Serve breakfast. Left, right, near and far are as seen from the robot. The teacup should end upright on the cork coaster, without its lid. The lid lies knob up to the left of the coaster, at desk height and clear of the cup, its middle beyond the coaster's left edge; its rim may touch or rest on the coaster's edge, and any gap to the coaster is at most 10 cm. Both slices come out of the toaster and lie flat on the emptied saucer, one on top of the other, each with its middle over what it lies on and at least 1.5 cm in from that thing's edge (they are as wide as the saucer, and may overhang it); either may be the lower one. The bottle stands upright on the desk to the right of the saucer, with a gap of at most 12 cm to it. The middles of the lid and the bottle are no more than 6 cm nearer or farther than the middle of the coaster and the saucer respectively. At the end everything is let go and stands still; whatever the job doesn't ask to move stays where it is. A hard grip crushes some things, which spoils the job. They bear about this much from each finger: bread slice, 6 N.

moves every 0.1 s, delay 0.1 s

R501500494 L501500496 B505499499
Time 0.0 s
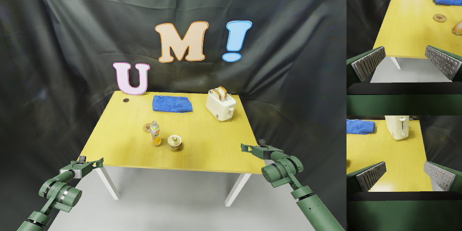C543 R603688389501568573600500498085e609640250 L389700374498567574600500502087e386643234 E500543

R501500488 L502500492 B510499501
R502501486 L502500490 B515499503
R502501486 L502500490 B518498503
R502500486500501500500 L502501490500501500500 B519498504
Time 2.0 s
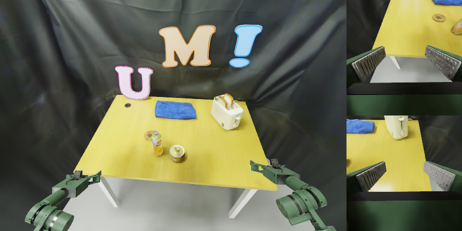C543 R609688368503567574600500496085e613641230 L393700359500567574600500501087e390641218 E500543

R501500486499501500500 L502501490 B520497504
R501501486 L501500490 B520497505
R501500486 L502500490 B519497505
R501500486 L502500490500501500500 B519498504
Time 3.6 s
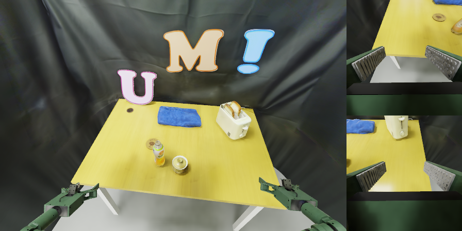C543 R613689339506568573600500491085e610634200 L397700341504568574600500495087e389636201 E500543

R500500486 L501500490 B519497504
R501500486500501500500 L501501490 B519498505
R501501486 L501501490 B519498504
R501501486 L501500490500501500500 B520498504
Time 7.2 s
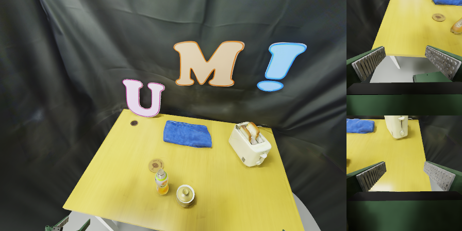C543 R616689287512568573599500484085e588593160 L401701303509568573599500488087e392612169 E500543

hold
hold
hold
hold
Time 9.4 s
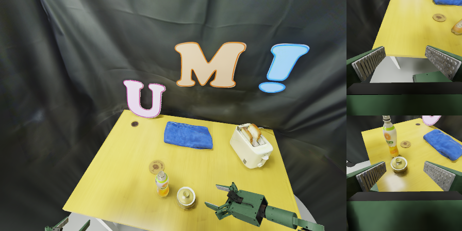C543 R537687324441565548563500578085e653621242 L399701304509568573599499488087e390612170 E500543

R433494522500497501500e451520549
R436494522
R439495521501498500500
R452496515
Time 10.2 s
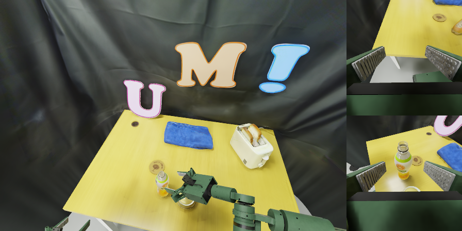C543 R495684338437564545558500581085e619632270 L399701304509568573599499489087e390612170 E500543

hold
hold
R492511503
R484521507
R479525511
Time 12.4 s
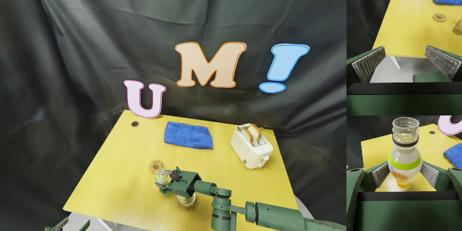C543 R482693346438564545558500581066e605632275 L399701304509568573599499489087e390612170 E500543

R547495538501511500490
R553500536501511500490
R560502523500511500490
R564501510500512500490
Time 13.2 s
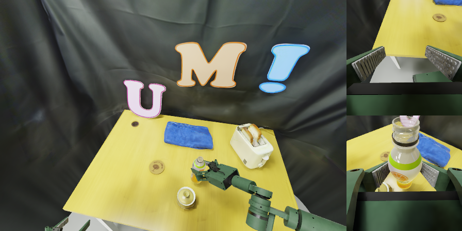C543 R531690358456564563582500558066e630632258 L399701304509568573599499489087e390612170 E500543

R544502450499508500490
R542503449499507499490
R533511460500505500490
R524519471500504500490
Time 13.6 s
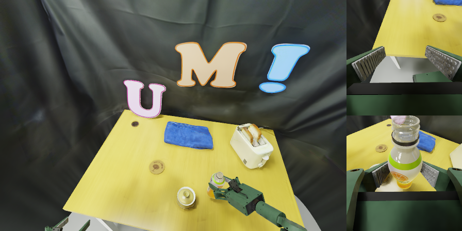C543 R549690339463564568588500548066e639631233 L399701304509568573599499488087e390612171 E500543

R513522484
R503521495
R500511500
R500503500
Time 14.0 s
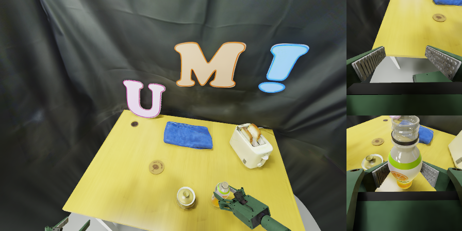C543 R554698333465564569589500545066e640630224 L399701304509568573599499488087e390611170 E500543

hold
hold
R500500500500500500520 L512498505499506501500
R500500500500500500520 L523497510498512502500
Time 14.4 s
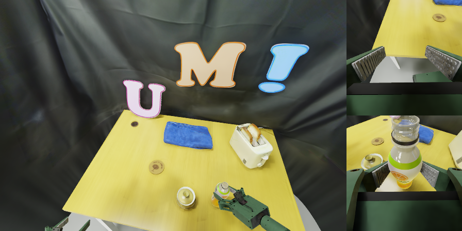C543 R553699333465564569589500545066e640630223 L400701304510568573599500487087e387612172 E500543

R505491490500500500518 L535494517496519503500
R510481480500500500508 L545493521495524504500
R514475473 L550491524495527504500
R517472469 L551490525494528504500
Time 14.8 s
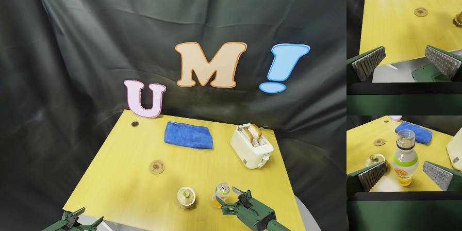C543 R556693328465564569589500545083e644626219 L416699311527574562591502458087e366621189 E500543

R528467478 L554490526495527505500
R538463488 L557490526495525505500
R546463502 L559491525495521505495
R550465513 L560492524495518506495e531518591
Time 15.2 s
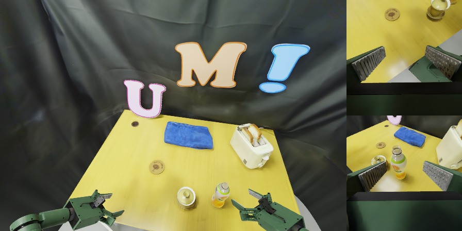C543 R570678321465564569589500545083e656613213 L440697319541582540568501427086e354631228 E500543

R544477532501502497493 L564493520495513506491e552518577
R538489547502503495493e511495527 L565494519496509506495
R530497557504503494484 L566496514495505506492
R525503561504503494489 L565498511496502507494e585505533
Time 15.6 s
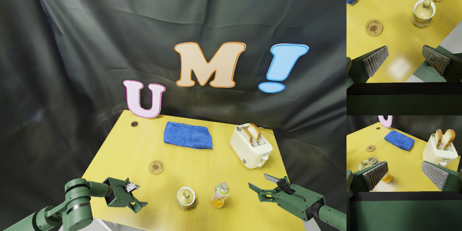C543 R587671336470564571590495542075e666603222 L466696326538589525554500416076e376638259 E500543

R521504562504503495485 L567499510496501507490e590499522
R522503563504504495491 L568499507495500506494
R522504562504504494484 L563498508496500507491
R521504562504504494491 L559499508496500507495e574472516
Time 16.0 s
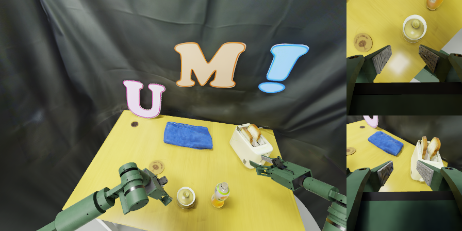C543 R597673362480562575592486537055e663610238 L493697330528594518553500415063e409635271 E500543

R520504559503503495486 L545498506497500505495e559475506
R519503555503503496492 L534498502498500503500
R515502542502503496490 L516499502
R510502530502502497500 L504499501
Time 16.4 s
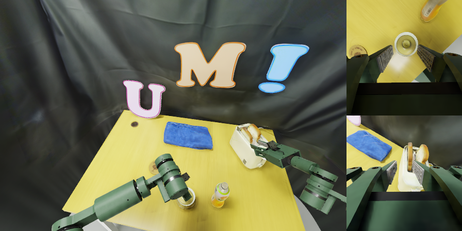C543 R606675386488560579592477531038e657615252 L510697332521597514553501415057e431626276 E500543

R505500515
R501500503
hold
hold
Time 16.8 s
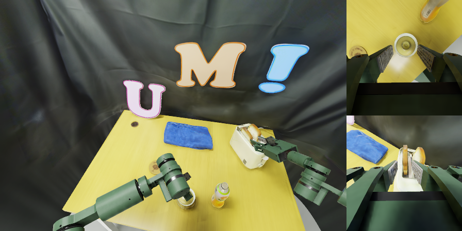C543 R608676391490559580592475530035e655616257 L511697332521597514553501415057e432625276 E500543

L503510501500500500491
L506521501500500500491
L506525502499500500491
L505526502
L504521503e507498497
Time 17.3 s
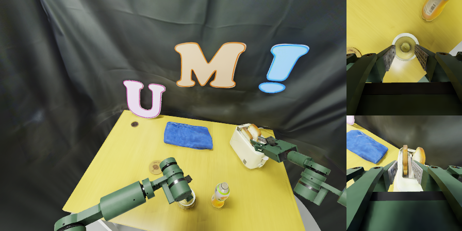C543 R608676391490559580592475530035e655616257 L513705333521597514554500416045e433624277 E500543

L504518502
L503510500500500500474
L500502500500500500474
L500500500500500500484
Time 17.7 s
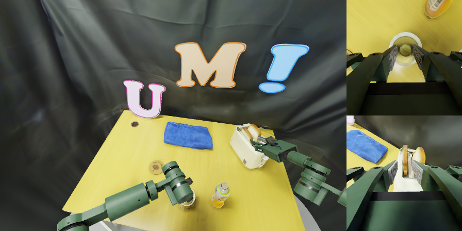C543 R608676391490559580592475530035e655616257 L514712334521597514553500415032e435623276 E500543

L500500500500500500492
L500500500500500500492
L500500500500500500492
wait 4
L500484500
L500468500
L482473513500497499490
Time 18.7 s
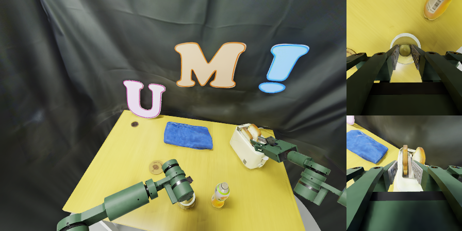C543 R608676391490559580592475530035e655616257 L514707334521597514554500416028e434623276 E500543

L463482526501494499490
L450496533501491500490
L445507537500490500490
L443511538500490501490
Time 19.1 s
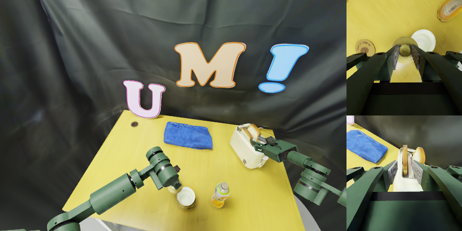C543 R608676391490559580592475530035e655616257 L497702345520597516562500422028e426626279 E500543

L442510539500490501490
L442510538500490500490
L442510538500490500490
L442510538500490500490
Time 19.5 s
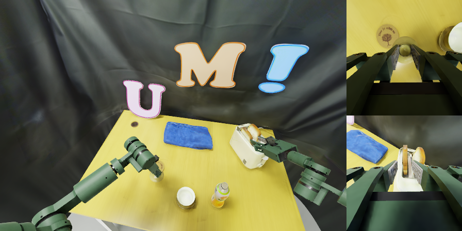C543 R608676391490559580592475530035e655616257 L473707361517597519573500432028e414627283 E500543

L442509539500490500490
L444511538500491500490
L446512536500491500490
L466522522500494501490
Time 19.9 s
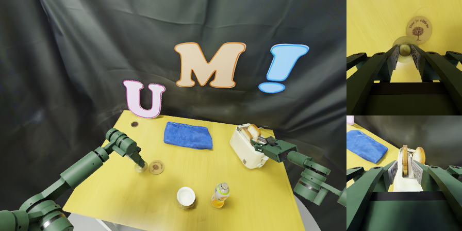C543 R608676391490559580592475530035e655616257 L449712377515597521582500443028e406624290 E500543

L486532510
L496528502
L499520500
L500510500
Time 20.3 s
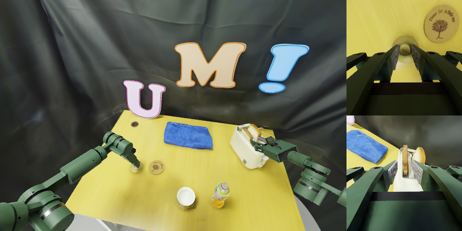C543 R608676391490559580592475530035e655616257 L442723381513597521584500446028e405620294 E500543

hold
hold
hold
L500500500500500500515
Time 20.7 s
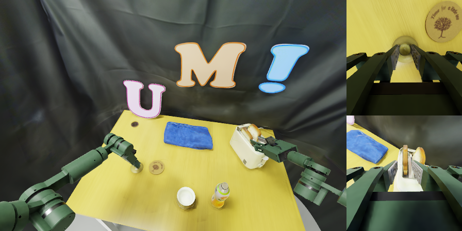C543 R608676391490559580592475530035e655616257 L442725381513597521584500446028e406619294 E500543

L500500500500500500515
L500500500500500500513
hold
hold
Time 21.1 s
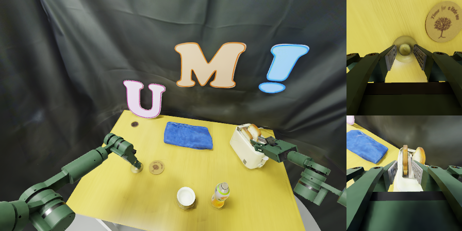C543 R608676391490559580592475530035e655616257 L442725381513597521584500446041e406619294 E500543

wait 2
L500486500
L500472500
L509464492500497498500
L518460484499494496500
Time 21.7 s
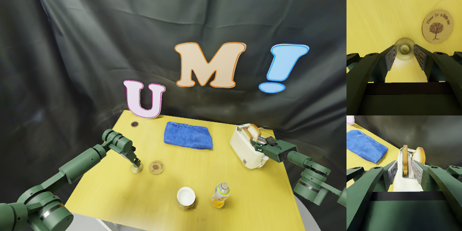C543 R608676391490559580592475530035e655616257 L443716381514597521585500447041e405621292 E500543

L532477471498490494500
L544494462497486492500
L548501456496486492500
L548501456497486492500
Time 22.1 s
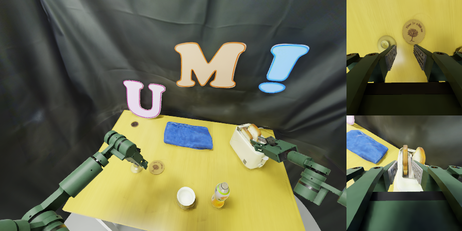C543 R608676391490559580592475530035e655616257 L455708370518596521591492460041e408628283 E500543

L548501457497486491500
L547501456496486491500
L547500456496486492500
L548500457496487492500
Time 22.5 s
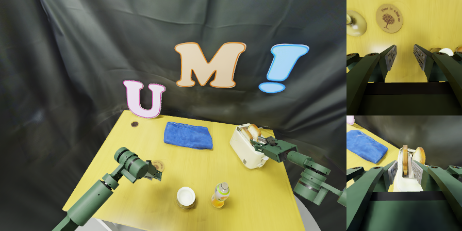C543 R608676391490559580592475530035e655616257 L478707350526594522596477484041e420635265 E500543

L545500459497487492500
L541500461497488493500
L532501470497491494500e505503479
L523501479498493496500e498503489
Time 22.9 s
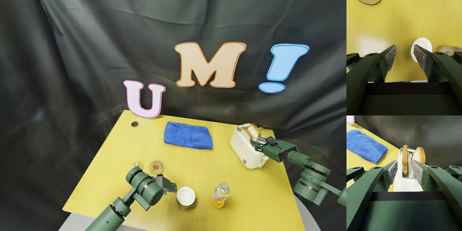C543 R608676391490559580592475530035e655616257 L496707334532592523594466503041e429637251 E500543

L510501489499497499500
L503500496
hold
hold
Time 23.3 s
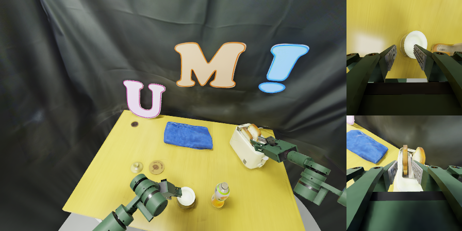C543 R608676391490559580592475530035e655616257 L500707330533591523593464507041e428637249 E500543

hold
L504510503500500499489
L507520505500500499489
L507523505500500500490
L508523506e494499516
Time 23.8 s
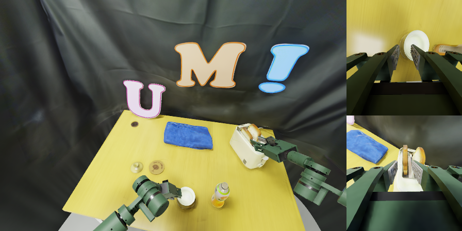C543 R608676391490559580592475530035e655616257 L502712331534591523593463507027e428637249 E500543

L507520505e493499518
L505518506
L503510503500500501479
L501502501500500500479
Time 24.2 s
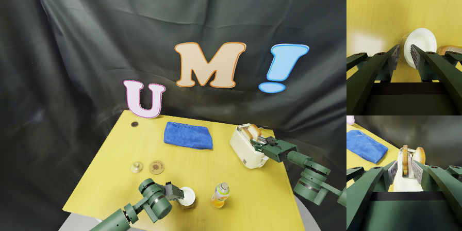C543 R608676391490559580592475530035e655616257 L505721334534591523593464507023e427636255 E500543

L500499500500500500488
L500500500
hold
hold
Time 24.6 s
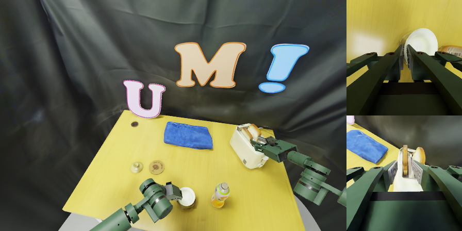C543 R608676391490559580592475530035e655616257 L505721334534591523593464507007e427636256 E500543

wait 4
L500484500
L500469500
L489472514
L477480527e484500521
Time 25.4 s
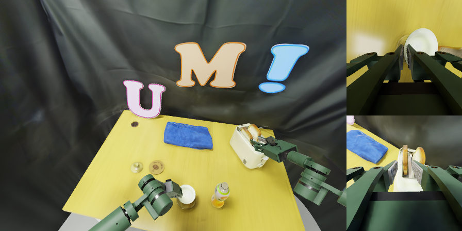C543 R608676391490559580592475530035e655616257 L504713335534591523593464507007e427636256 E500543

L468490537e478499528
L462499543
L461502545
L461501545
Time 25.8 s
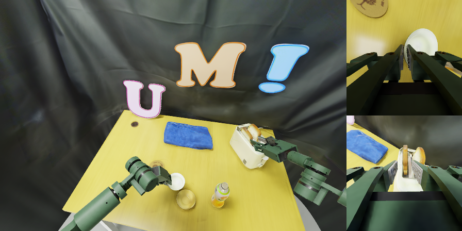C543 R608676391490559580592475530035e655616257 L490710350534591523593464507007e419635267 E500543

L461501545
L461501544
L461501544
L461501544
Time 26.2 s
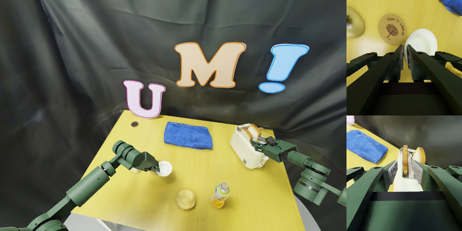C543 R608676391490559580592475530035e655616257 L474712368534591523593464507007e412630280 E500543

L471510533
L482520521
L491521509
L497517503
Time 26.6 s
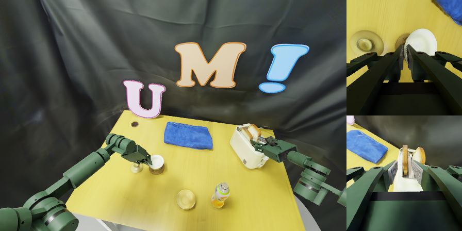C543 R608676391490559580592475530035e655616257 L464718380534591523593464507007e408623290 E500543

L500509500
hold
hold
hold
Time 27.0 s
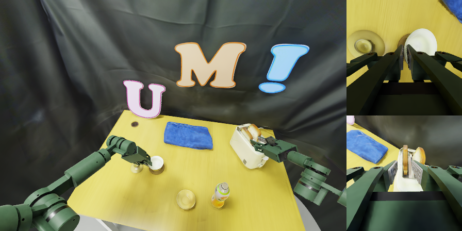C543 R608676391490559580592475530035e655616257 L463721381534591523593464507007e409621292 E500543

R500508507500501499489 L500501499500500500522
R501516513500503497489 L500501500500500500522
R499516517500502498492 L500500500500500500518
R497514518
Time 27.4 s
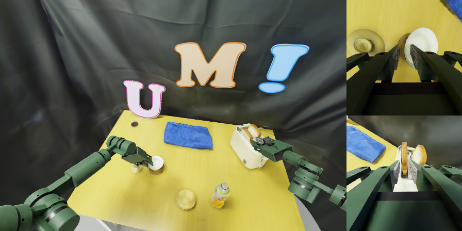C543 R608680395493560580592473528022e651619259 L463721381534591523593464507026e409622291 E500543

R498512517 L495486496
R498511516 L490472493
R499506509501500500488 L482466490
R500501502501500500488 L477462489
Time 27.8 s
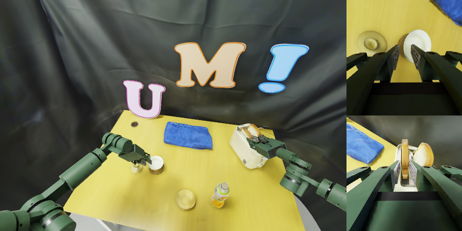C543 R607685402494559580592473528021e646621264 L460712379534591523593464507027e405625287 E500543

R500500500500500500490 L461467489
L446472490
L440478490
L441481491
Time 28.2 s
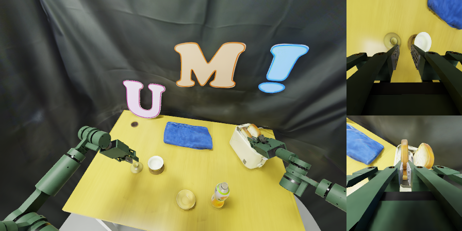C543 R607685402494559580592473528008e646621265 L442699374534591523593464507027e394630281 E500543

R500489500 L454487493
R500478500 L467491495
R500468501 L483495498
R500463501 L495499500
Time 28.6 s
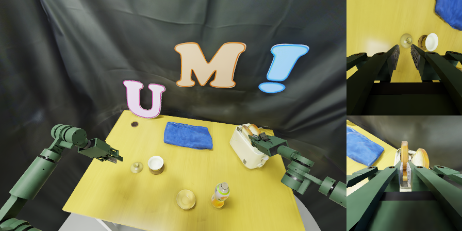C543 R607679402494559580592473528008e648619265 L425694371534591523593464507027e383631278 E500543

R500469500
R500477500
R500488501
R500496501
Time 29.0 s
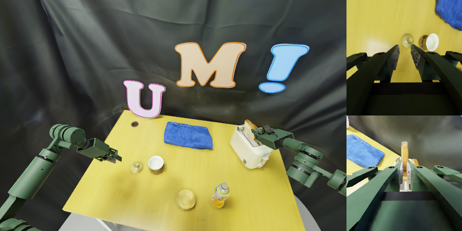C543 R607668402493559580592473528008e652615267 L424694371534591523593464507027e383631278 E500543

hold
hold
R489496491498502506500
R478493482497503512500
R464491471495505518500
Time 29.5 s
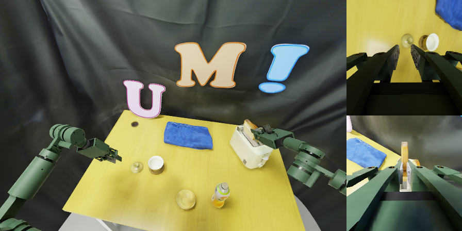C543 R604666399491560580594479526008e652615266 L424694371534591523593464507027e383631278 E500543

R455491463493506523500
R449495460493506525500
R449500458493507526500
R448502457493507527500
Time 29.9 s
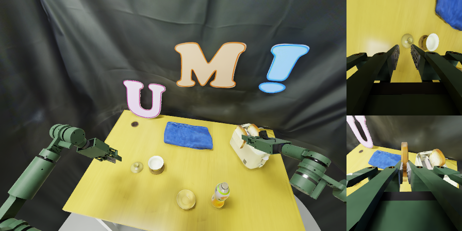C543 R585663383477562575597515517008e650620259 L424694371534591523593464507027e383631278 E500543

R449502457493506526500
R448502457493506526500
R448503457493507526500e468526456
R448503457492507526500e463525450
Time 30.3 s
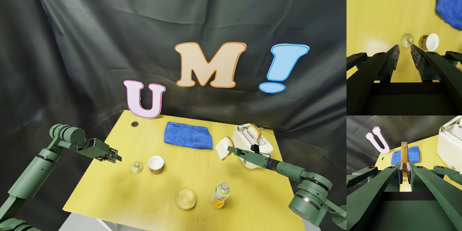C543 R562664365461557572585553505008e642629244 L424694371534591523593464507027e383631278 E500543

R448503456492507527500
R449503457493507527500
R449504457492507527500
R451511458492506525500
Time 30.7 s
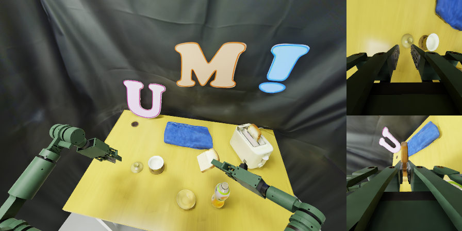C543 R540664347447545571557582490008e625636221 L424694371534591523593464507027e383631278 E500543

R453517459493506524500
R462533467494505520500
R470546474495504516500
R482554484496503509500
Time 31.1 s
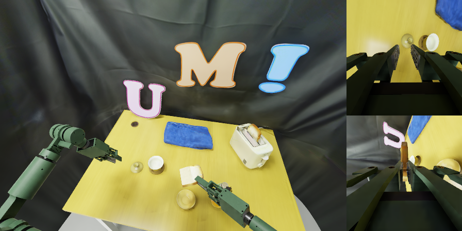C543 R522674332439533573526594479008e610635204 L424694371534591523593464507027e383631278 E500543

R492558491498501503500
R497557497
R499557500
R500551500
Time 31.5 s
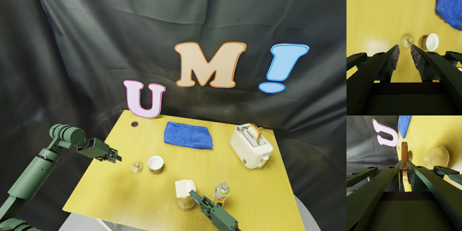C543 R518699329439531573520595477008e605636207 L424694371534591523593464507027e383631278 E500543

R500546500
R500532501
R500521501
R500510500
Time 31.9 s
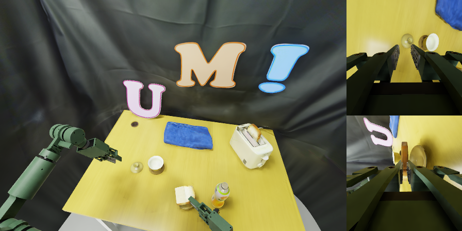C543 R519715329439531573520595476008e603640215 L424694371534591523593464507027e383631278 E500543

R499502500
hold
hold
hold
